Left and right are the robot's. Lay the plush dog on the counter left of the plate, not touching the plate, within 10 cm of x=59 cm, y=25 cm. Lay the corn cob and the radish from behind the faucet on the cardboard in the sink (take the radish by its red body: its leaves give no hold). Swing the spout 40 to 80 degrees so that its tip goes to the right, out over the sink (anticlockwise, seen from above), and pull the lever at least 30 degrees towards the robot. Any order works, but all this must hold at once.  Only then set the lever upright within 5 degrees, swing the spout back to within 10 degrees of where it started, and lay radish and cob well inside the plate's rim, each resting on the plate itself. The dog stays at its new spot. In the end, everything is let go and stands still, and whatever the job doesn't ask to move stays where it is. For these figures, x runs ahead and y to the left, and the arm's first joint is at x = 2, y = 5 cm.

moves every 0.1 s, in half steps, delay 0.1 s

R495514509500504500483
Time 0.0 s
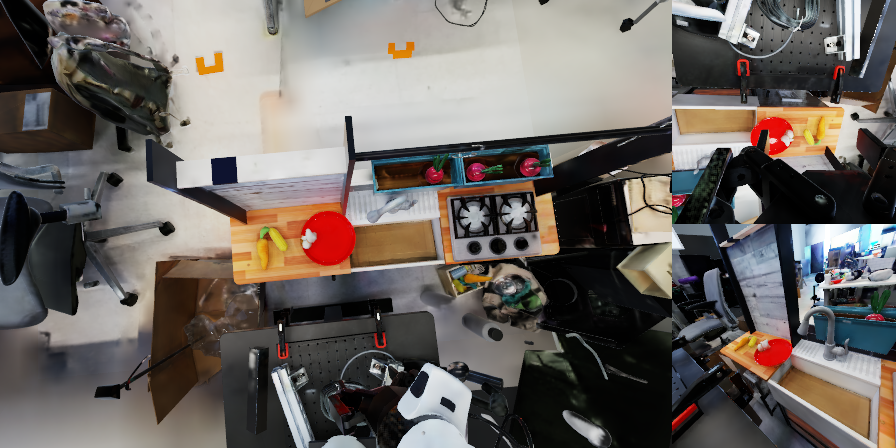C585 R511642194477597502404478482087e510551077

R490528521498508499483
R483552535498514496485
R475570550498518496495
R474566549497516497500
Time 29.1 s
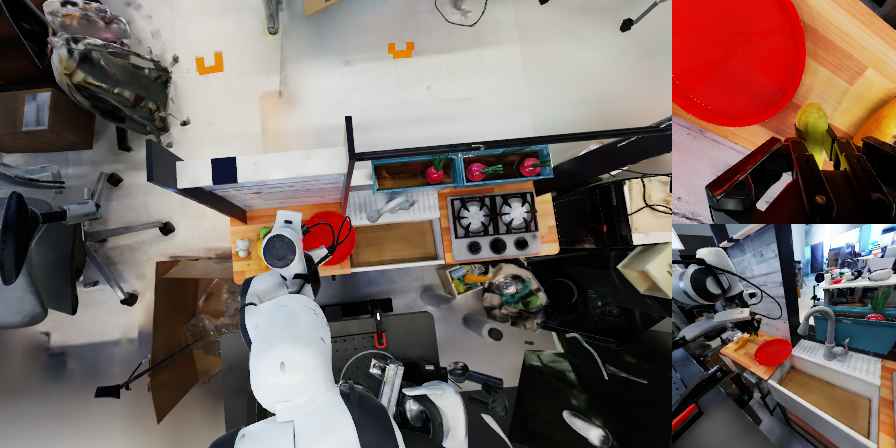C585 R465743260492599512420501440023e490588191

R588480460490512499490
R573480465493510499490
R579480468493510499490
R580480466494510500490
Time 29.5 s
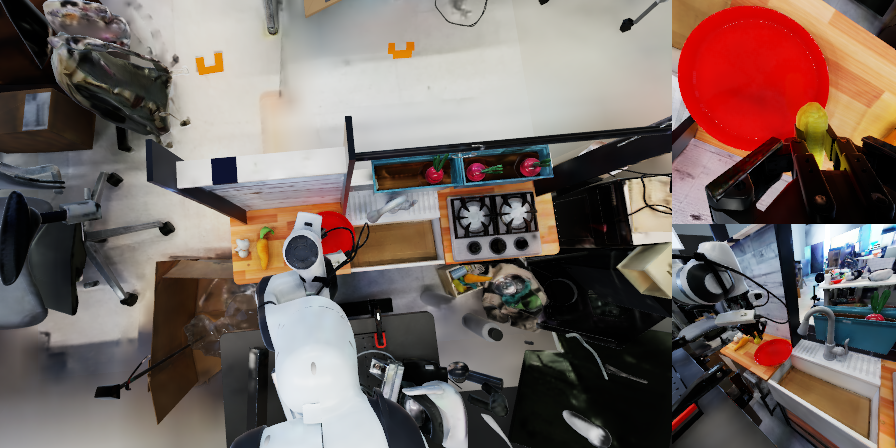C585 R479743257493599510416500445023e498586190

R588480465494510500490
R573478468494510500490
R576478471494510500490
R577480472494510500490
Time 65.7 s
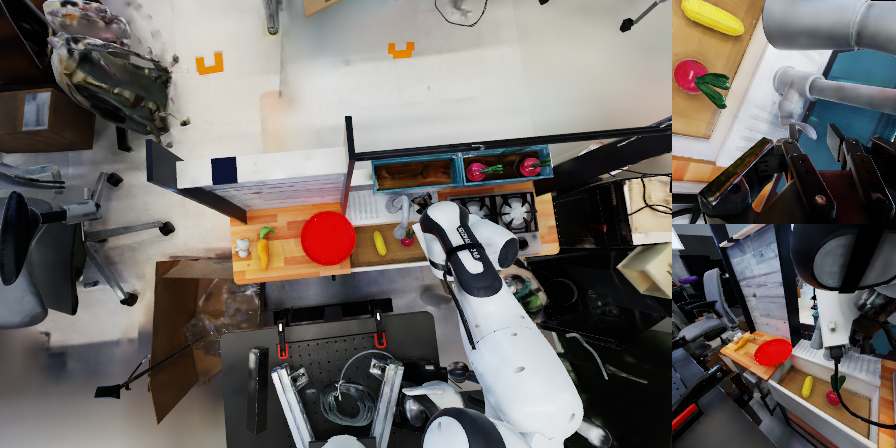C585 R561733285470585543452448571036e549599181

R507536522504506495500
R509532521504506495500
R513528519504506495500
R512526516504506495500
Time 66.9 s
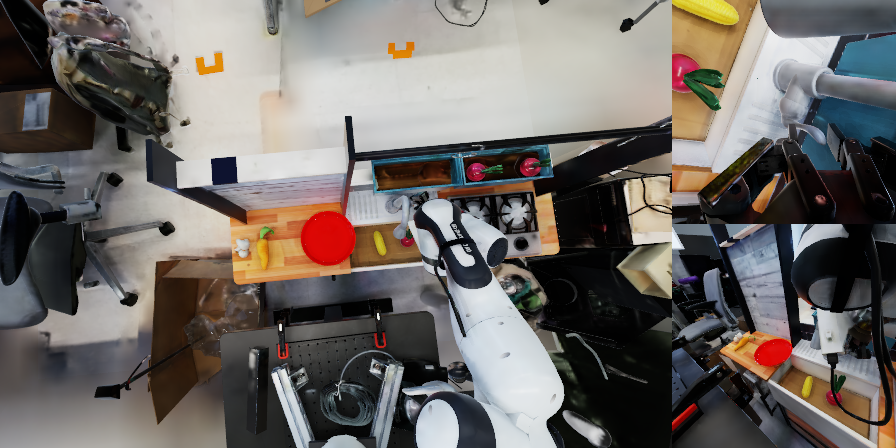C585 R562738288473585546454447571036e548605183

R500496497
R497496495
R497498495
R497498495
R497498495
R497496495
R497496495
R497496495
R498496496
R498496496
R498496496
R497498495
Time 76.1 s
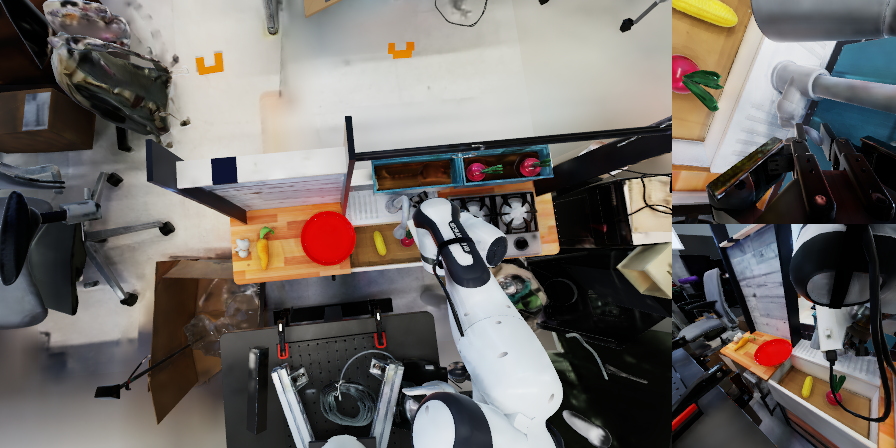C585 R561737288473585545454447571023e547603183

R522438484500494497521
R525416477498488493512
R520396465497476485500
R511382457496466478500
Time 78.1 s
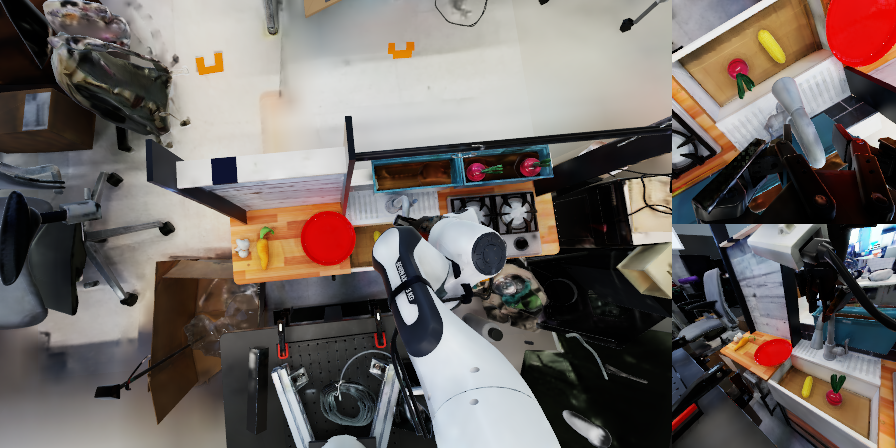C585 R547708268485596523409478536046e528567173

R506528539508496494500
R506526542508496497500
R506528542508496497500
R507530543508496497500
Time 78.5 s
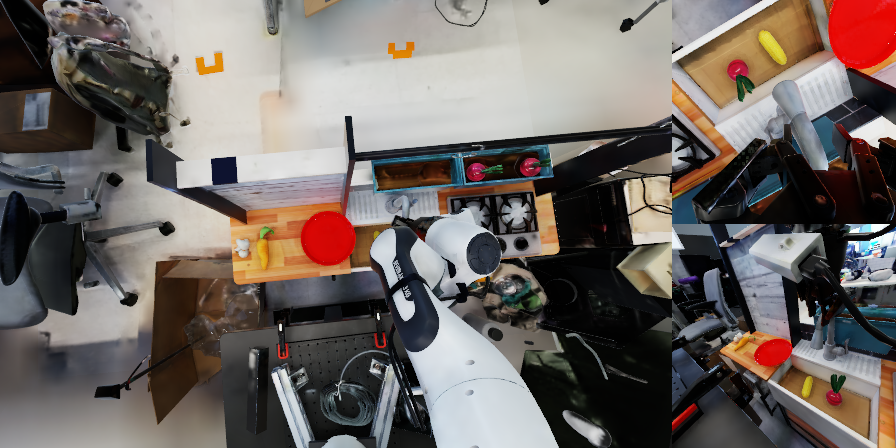C585 R546710268486596523409478536046e528569174

R506526542510496495500
R506522542510496495500
R504516541510494495500
R506514539508494497500
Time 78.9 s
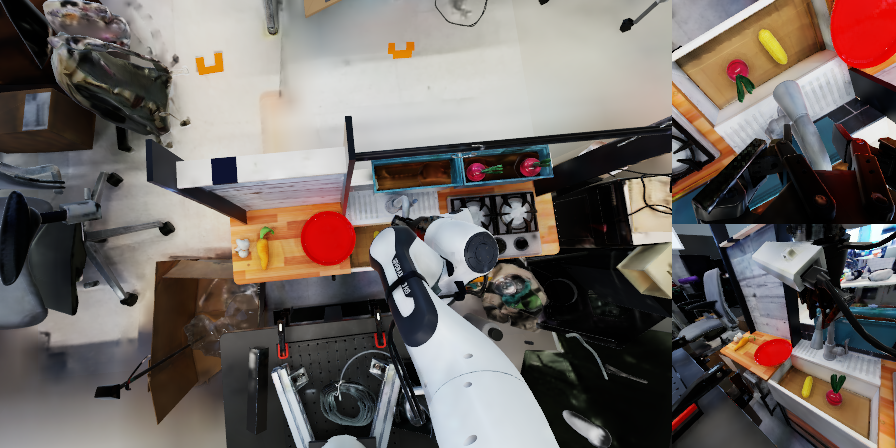C585 R547712268486596523409478536046e528570175

R506512539508494497500
R505512536508496497500
R504512532507496495500
R502510523
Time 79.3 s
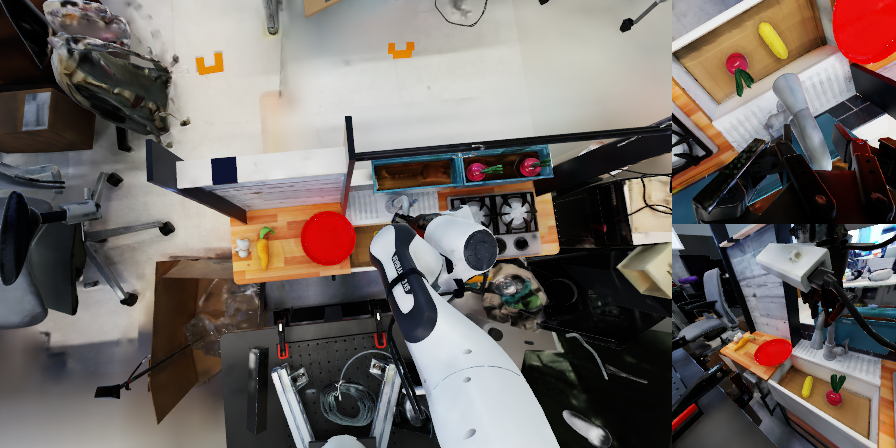C585 R547712271487596525408478534046e529572176

R499506513
R500502506
hold
R503494497
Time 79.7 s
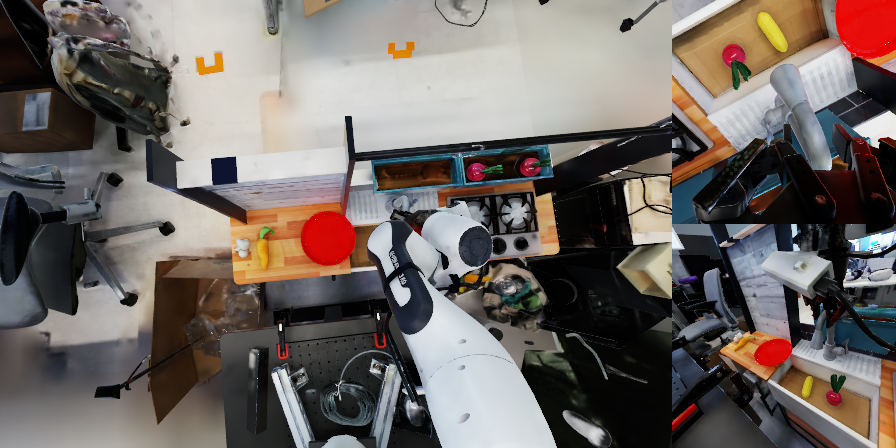C585 R547714274487596526408479533046e529573178

R501496496
R500496494
R500496494
R500496494
R500496494
R500496494
R500496494
R500496494
R500496494
R500496494
R500498494
R498498493
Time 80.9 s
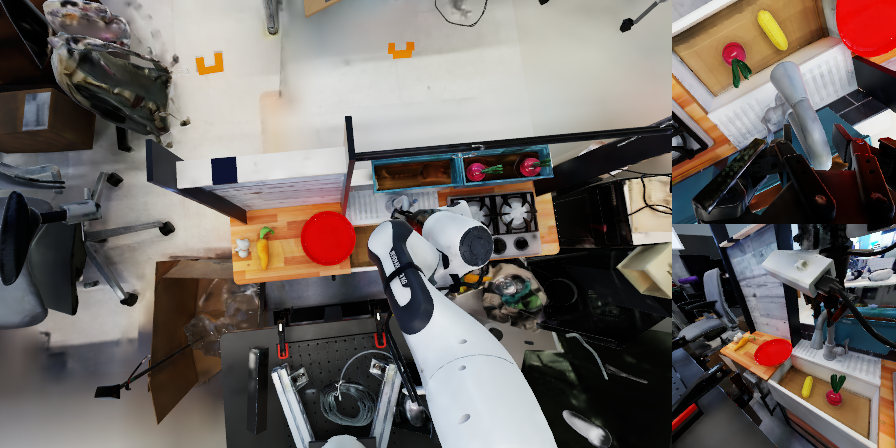C585 R547713274488596527408479533046e529573178

R497500495
R498500496
hold
hold
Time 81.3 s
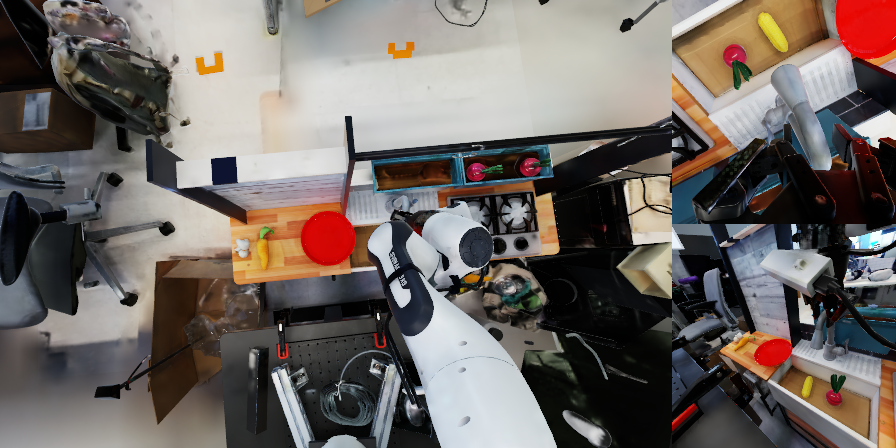C585 R547713273488596526408479533046e529573177

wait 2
R493500502499508504500
R486500504498514506500
R472500508498524509500
R458500511497532513500
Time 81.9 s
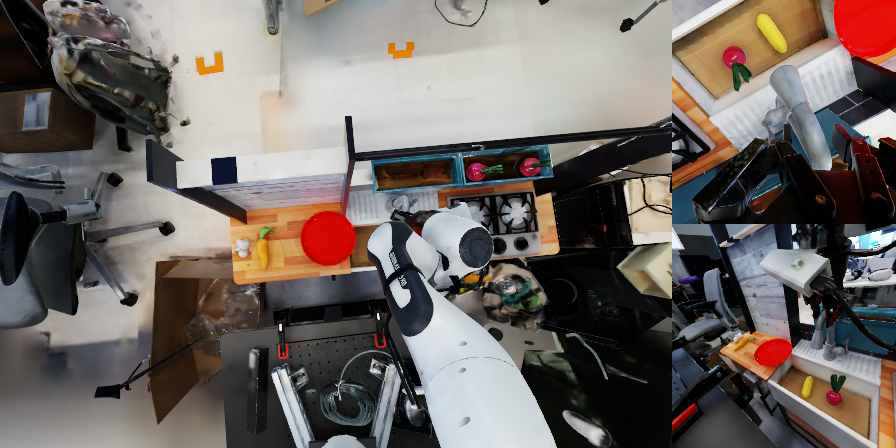C585 R547713273488596526409478536046e528573177

R448500524497542516500
R447500531497546516500
R461498527498538514500
R470498535499536513500
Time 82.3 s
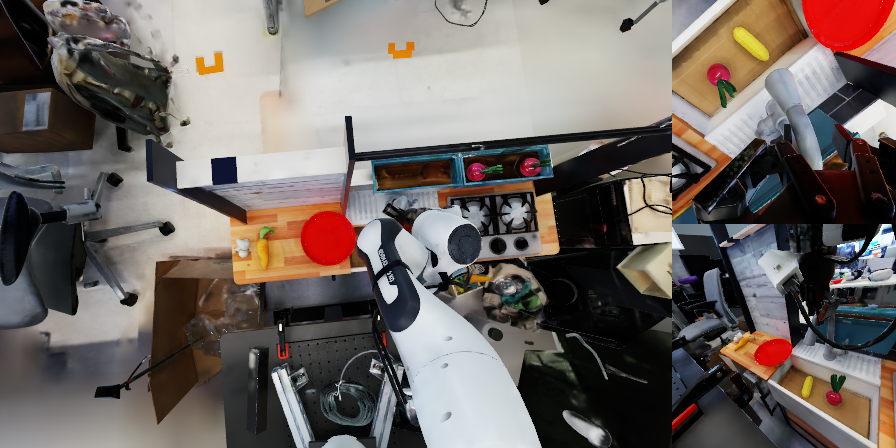C585 R539713275486595526420473553046e525573179

R480500538499534513500
R484500539499532510500
R488504535501524508500
R488506535501520508500
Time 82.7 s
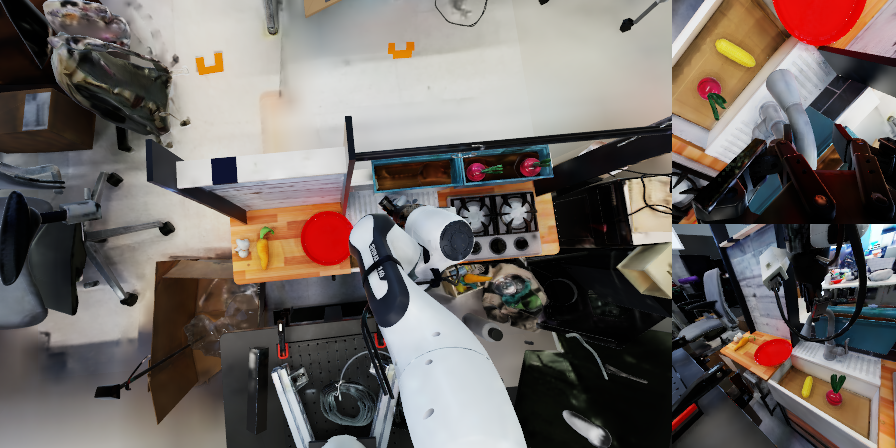C585 R537712277486595528429471564046e523573179

R488510535499520510500
R491510537499520510500
R490514536498518509500
R490516536498516509500
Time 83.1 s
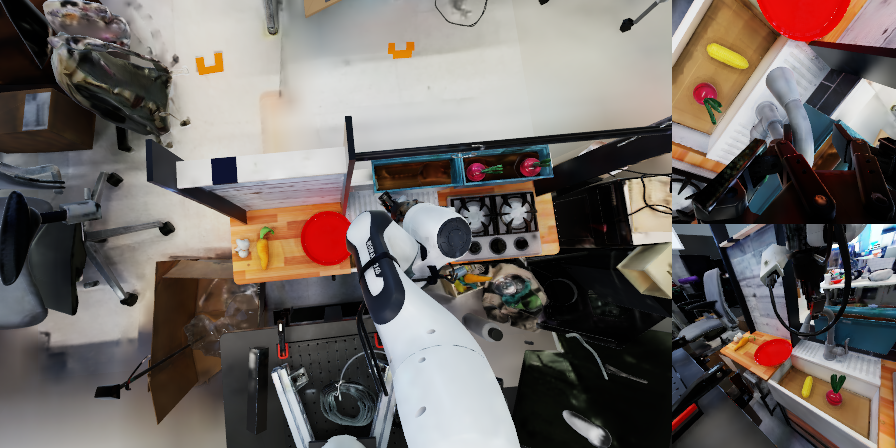C585 R536711279486595529434470569046e521573180

R488516535498516509500
R489516531498512509500
R492516528499510507500
R493516523499506507500
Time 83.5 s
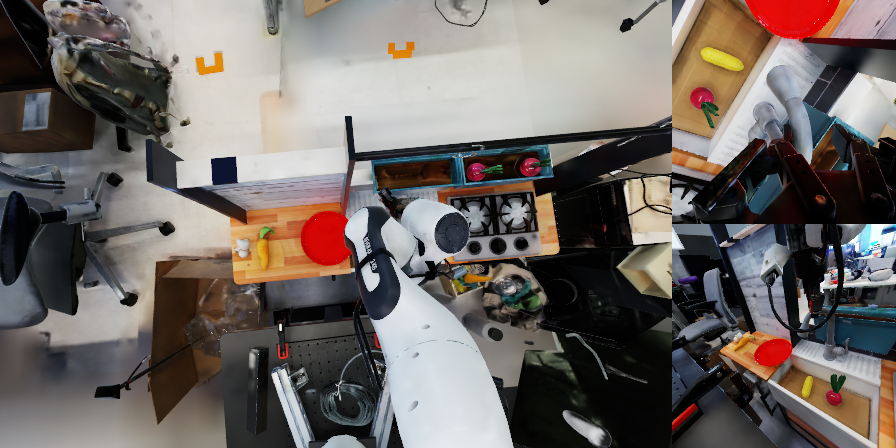C585 R535711281486595529438469573046e520574181

R494516522500506506500
R493516520500504506500
R494516519500504506500
R496514517
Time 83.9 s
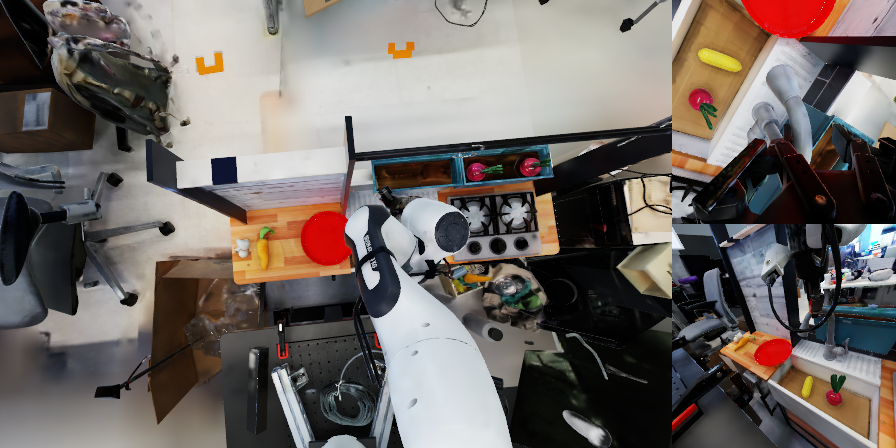C585 R535712282486595529440468574046e520575182

R497510513
R498506509
hold
hold
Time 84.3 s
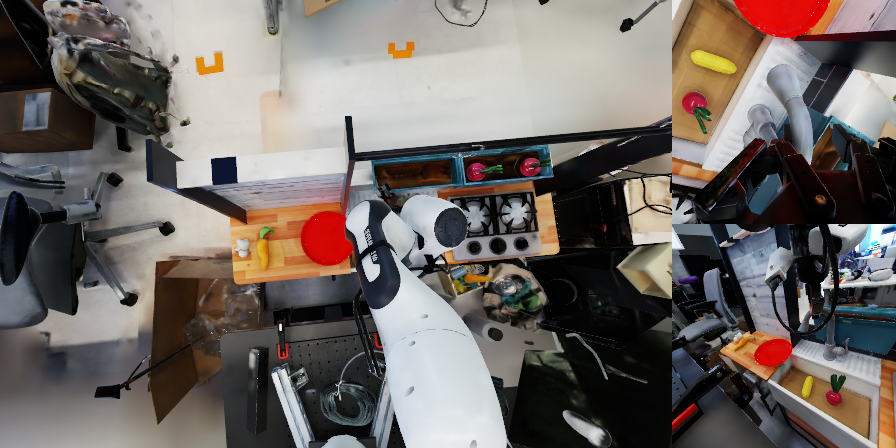C585 R534714284485594529442467574046e520577183

R500496497
R501496496
R501496496
R501496496
R501496496
R500496497
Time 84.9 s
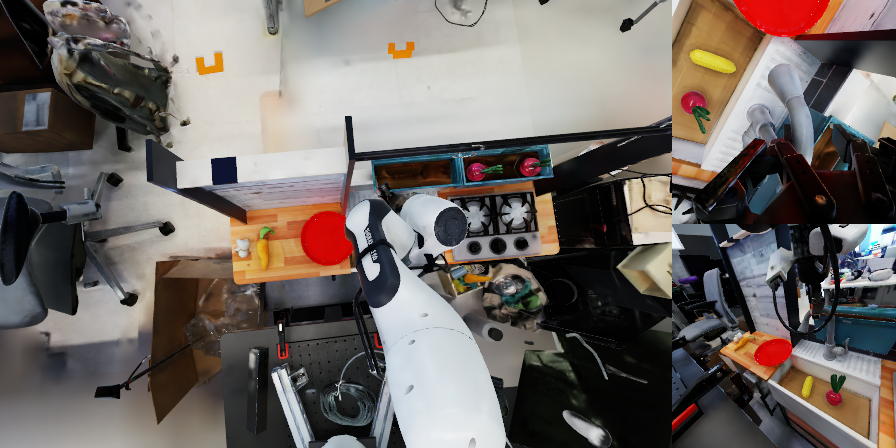C585 R535714284485594529441467574046e520577183

R500496497
R500496497
R500496497
R500496497
R500496497
R498498496
R498498496
R500498494
R503482487500500500510
R509466481499500502510
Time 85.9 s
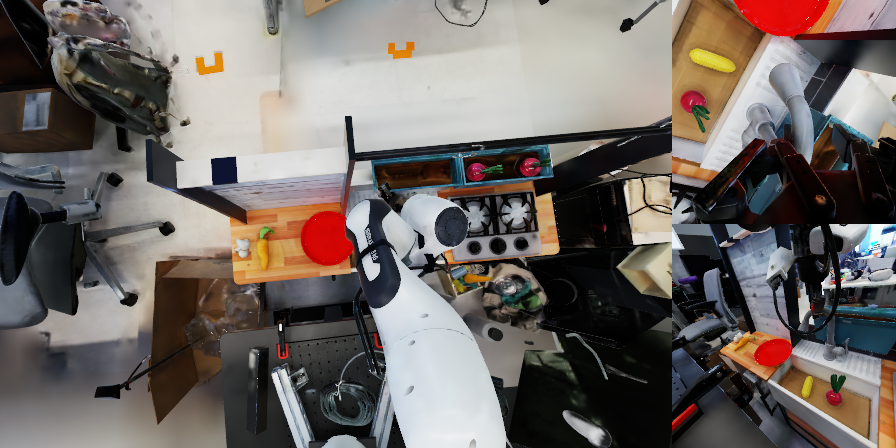C585 R535713284485594529441467574048e520576182

R516440463499500502508
R523420449
R524440433498484496500
R520466422498468493500
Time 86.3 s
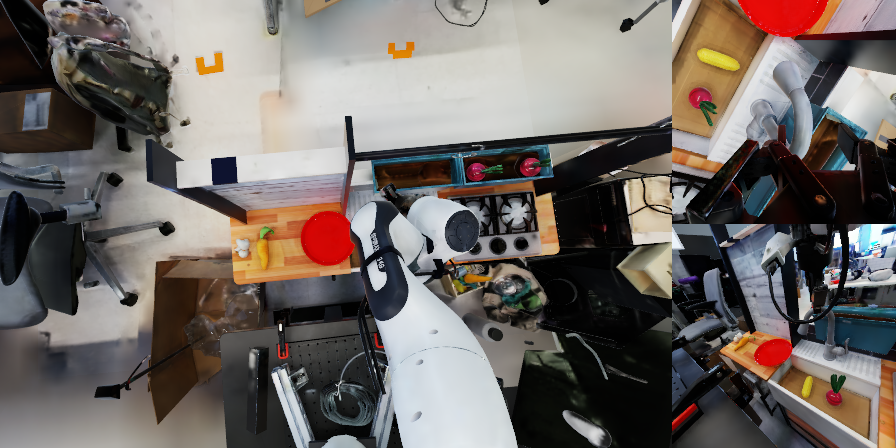C585 R538704280484594529440467573056e520571178

R515502418495456490500
R513524421496450489500
R508540433496446489500
R504546443498444487500
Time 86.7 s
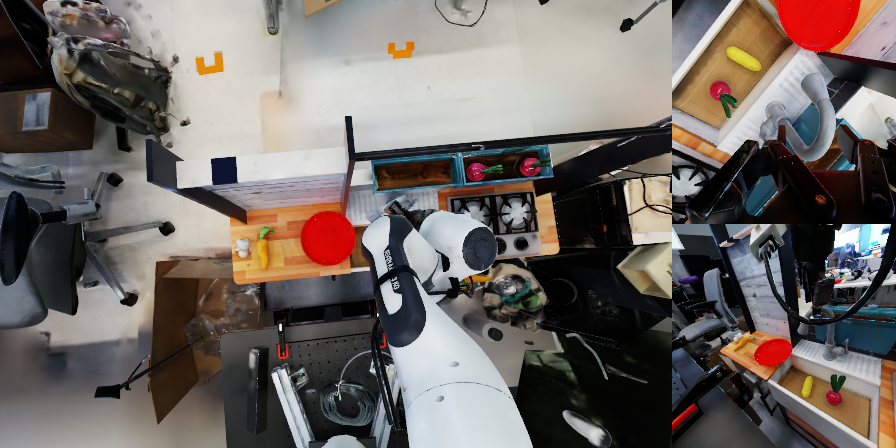C585 R541705269483595524424471558056e522566174

R502556454498444487500
R502566462498444487500
R501582472498446487500
R501596480499446489500
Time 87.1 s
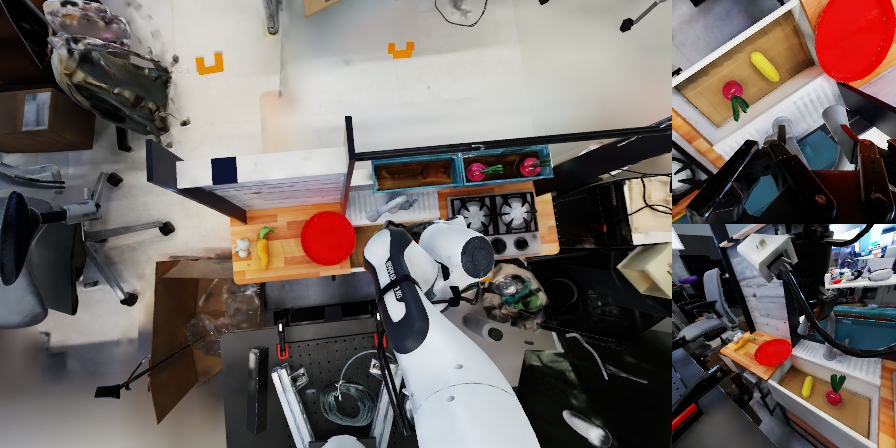C585 R541711262482597518411476538056e524567174

R501604490501446487500
R503606500502446486500
R504604511503446487500
R504602517505446485500
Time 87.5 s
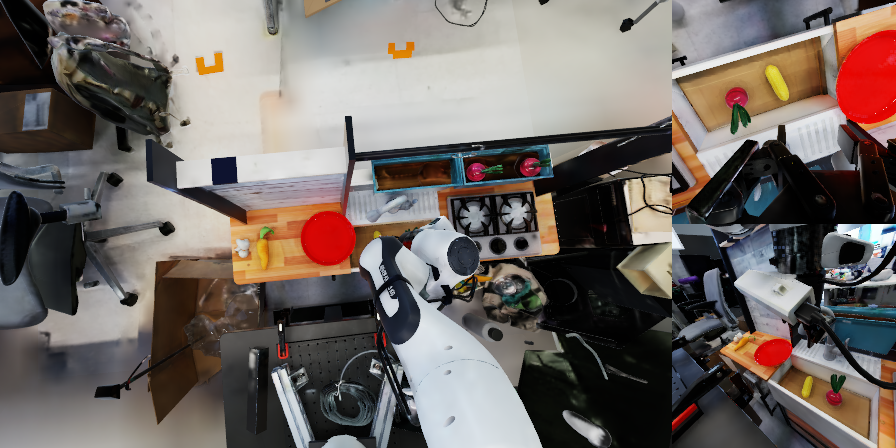C585 R540724255483598509402482510056e527573178

R504602520506446487500
R506604521506446487500
R504610522505450488500
R504616522505456488500
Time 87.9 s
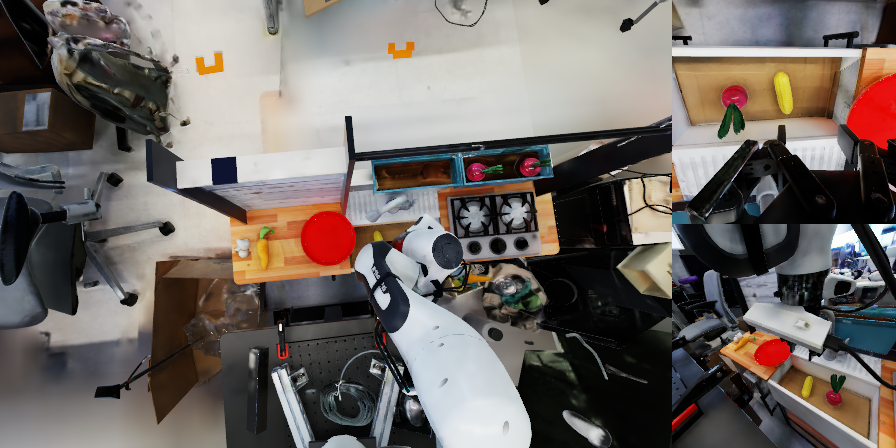C585 R540735254485599505402486487056e529580182

R506594527506468490500
R508598528507480492500
R508596528507490492500
R509596529505494494500
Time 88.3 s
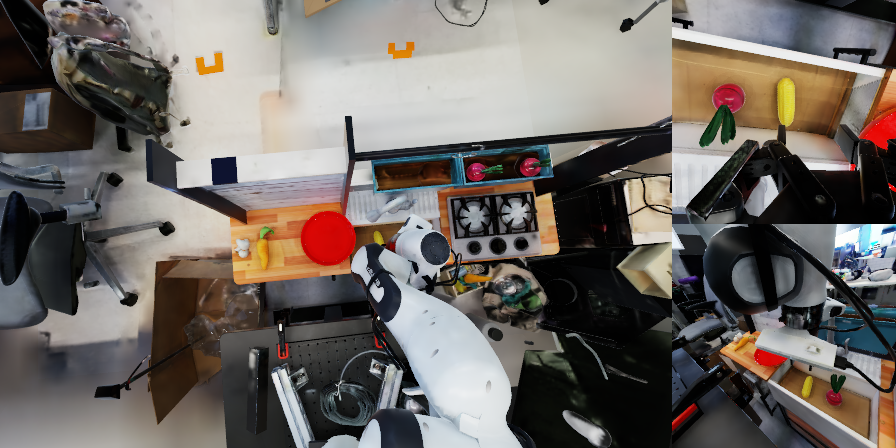C585 R539747253486599503405488473056e530589187

R509582526505496494500
R508576528507496495500
R508568528508496494500
R508562528508496494500
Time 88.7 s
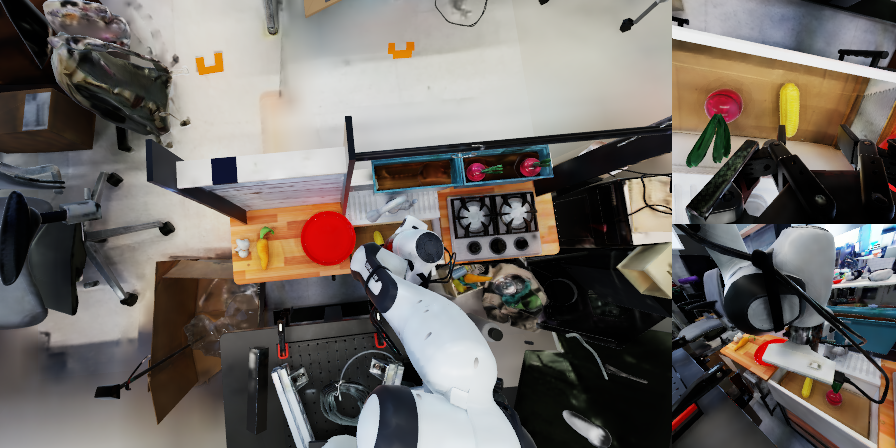C585 R539757253487599502405488472056e531598190

R507556525508496494500
R507552525507496495500
R507542525507498495500
R506540524507498495500
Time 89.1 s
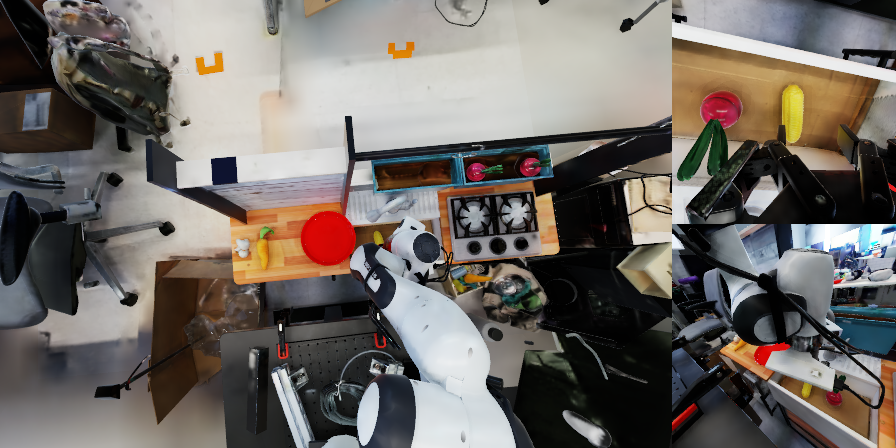C585 R539761253487599503405488471056e531602191

R507540522507498495500
R506542521507498495500
R506542521507498495500
R506538521507496495500
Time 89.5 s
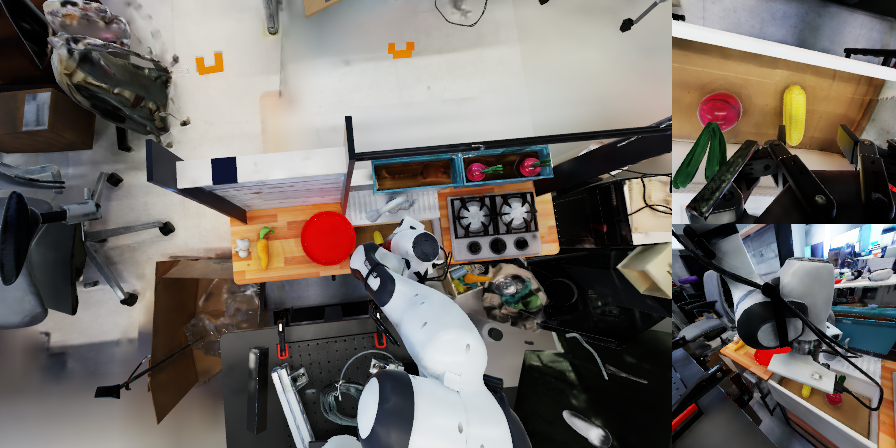C585 R539764254487599503405488472056e532604191

R506532521507496495500
R506526521507496495500
R506524521507498495500
R506522521507498495500
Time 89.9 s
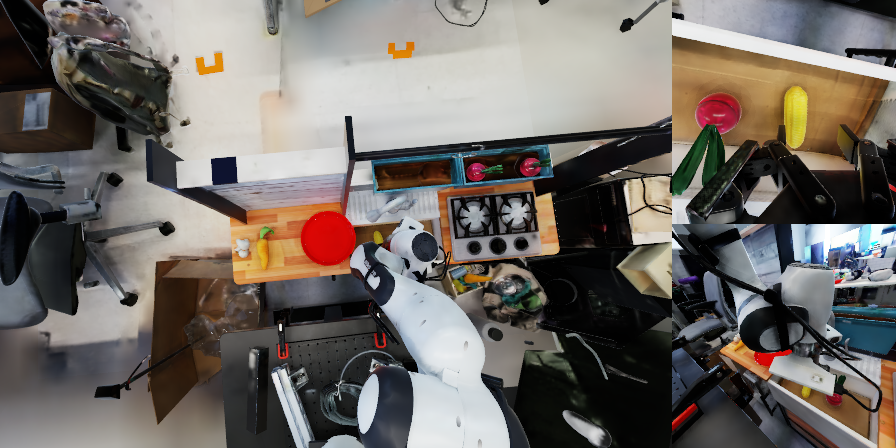C585 R540765254487599503405488471056e532606192

R504522517505500494500
R502516510
R500510506
hold
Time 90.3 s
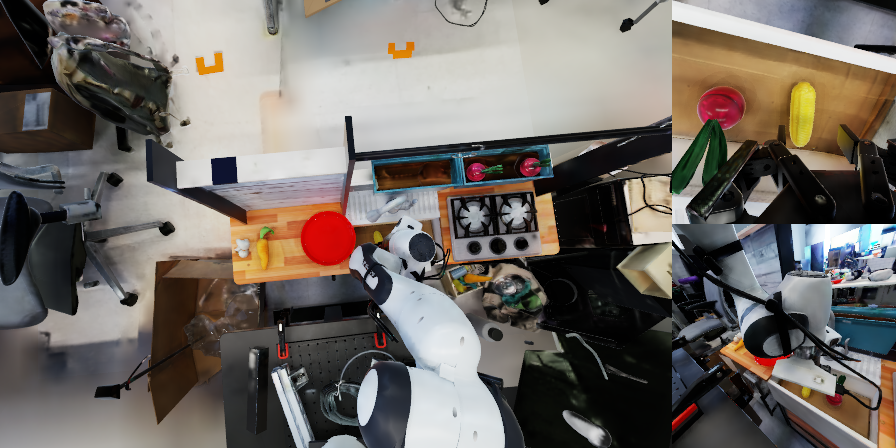C585 R540768256489599506405491469056e532609192

R500496503
R500494500
R500494497
R501494496
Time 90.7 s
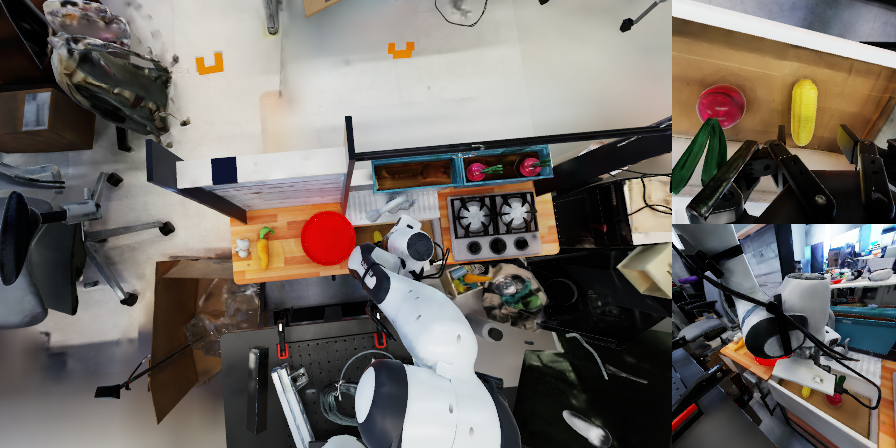C585 R540768257490599506405492470056e531609193

R500494494
R500494494
R498494496
R498494496
R498494496
R498494496
R498496496
R497496495
R497498495
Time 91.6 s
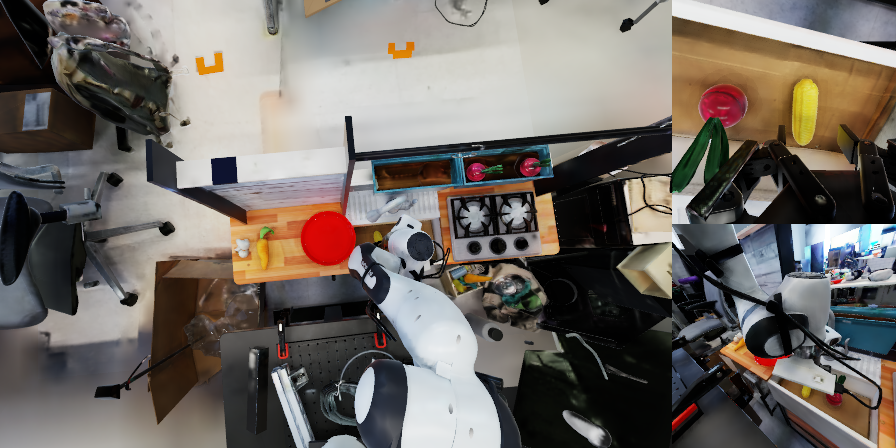C585 R540768257490599506405492470056e531609193

R498498496
hold
hold
hold
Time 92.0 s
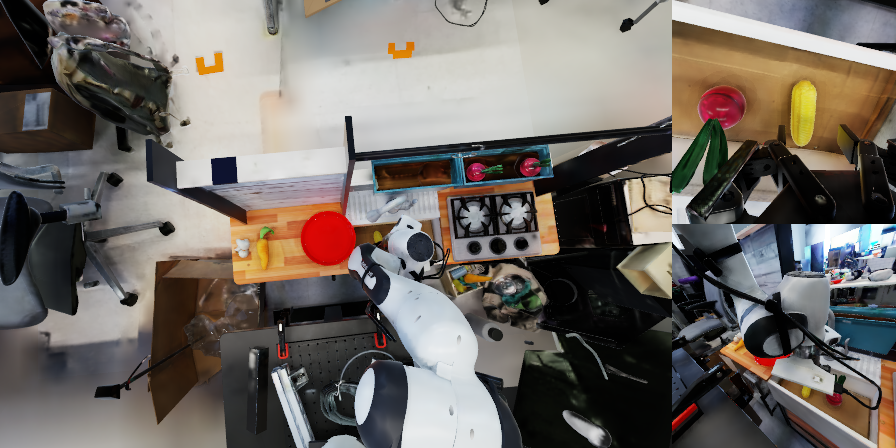C585 R540767256490599506405492470056e531609193

hold
R498520499
R497538500
R499538502
R499550504
R501554511
R503556515
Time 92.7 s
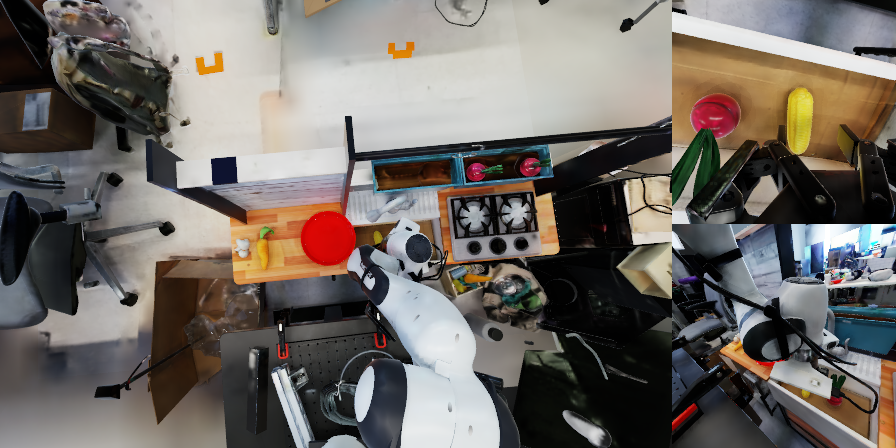C585 R539771254489599504405491471056e531611193

R504556520
R504552520
R506542521
R506540521
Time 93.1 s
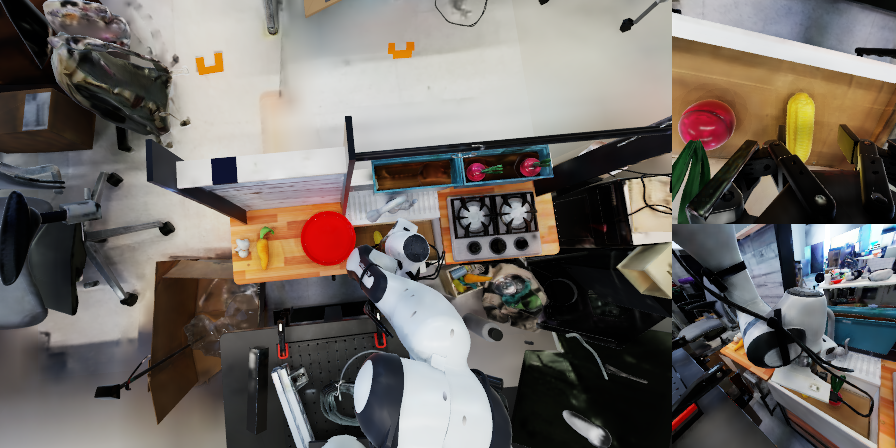C585 R539775254489599504405490471056e531614193

R507538519
R507540519
R507542517
R507536517
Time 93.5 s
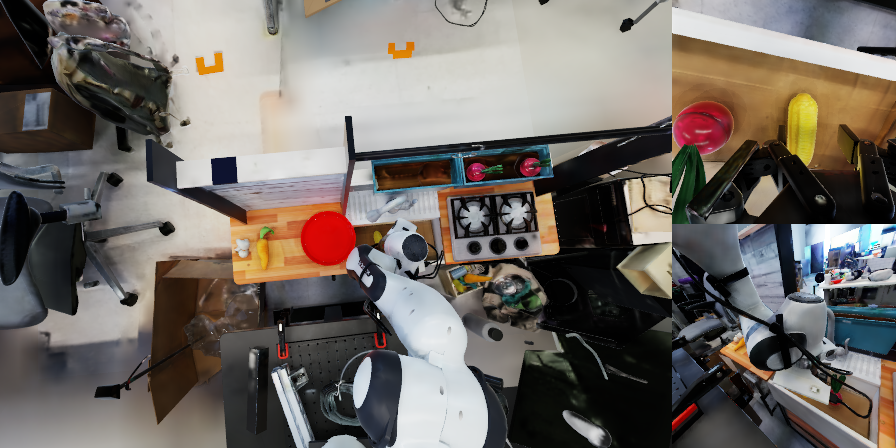C585 R539777255489599504405490471056e531617193

R507532517
R507526517
R507522517
R505522515
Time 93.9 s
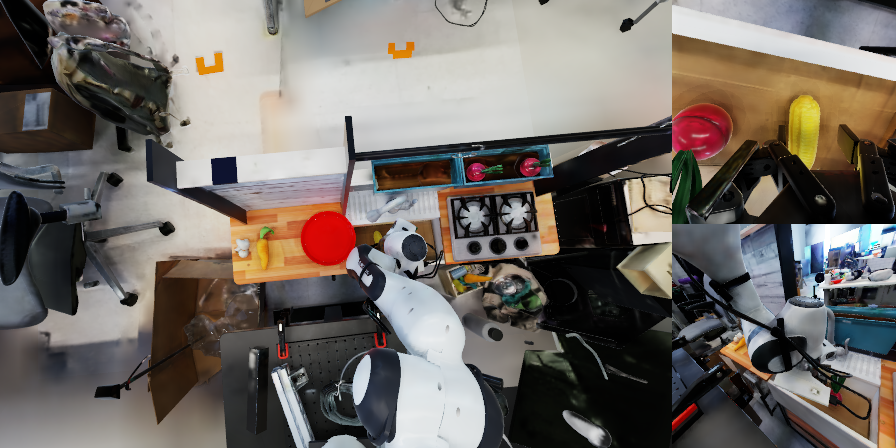C585 R539779255489599504405490471056e531619194

R505522515
R505520512
R503516508
R503510505
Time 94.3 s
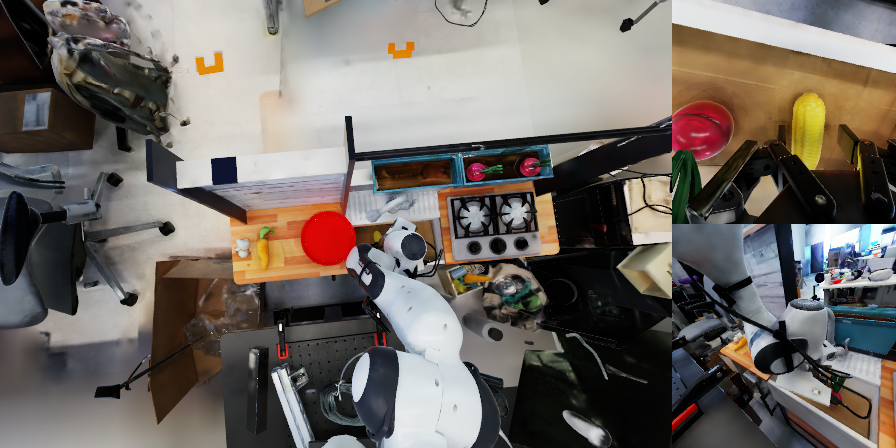C585 R539781256489599505405491471056e531621194

R502502504
R502498504
R502496501
R500496500
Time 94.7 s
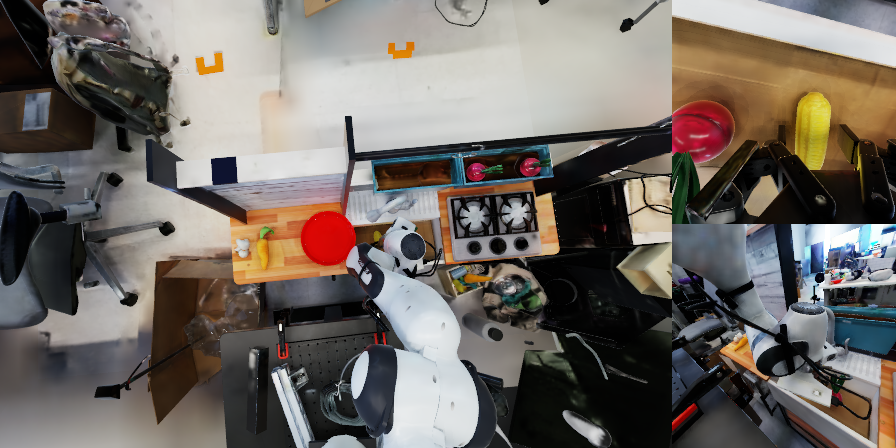C585 R540782257490599506405492471056e531623194

R500496497
R498496496
R498496496
R498496496
R498496496
R498496496
R498496496
R498496496
R498496496
R498496496
R500496497
R498496499
R500496500
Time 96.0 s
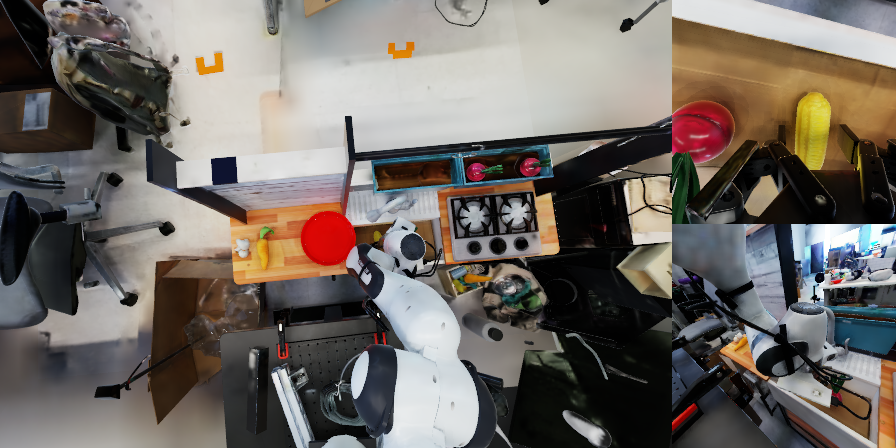C585 R540782257490599506405492471056e531623194

hold
hold
hold
hold
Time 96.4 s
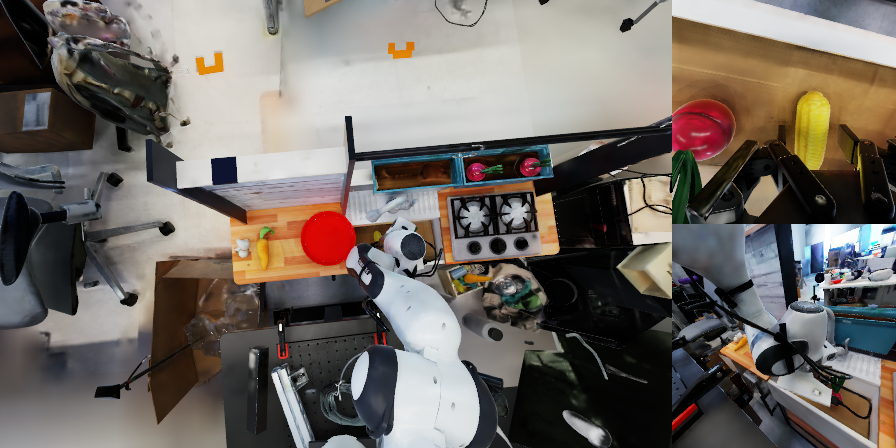C585 R540781257490599506405492470056e531622194

hold
R500500500499498502460
R500500500499498502460
R500500500499498502460
R500500500499500502460
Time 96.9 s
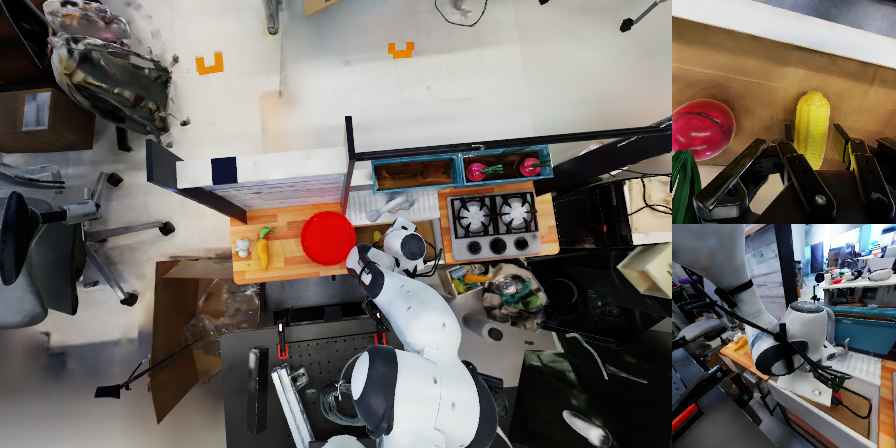C585 R539781257490599506405492470034e531622194

R500500500499500502466
R500500500499500502475
R500500500499500502478
R500500500499500502479
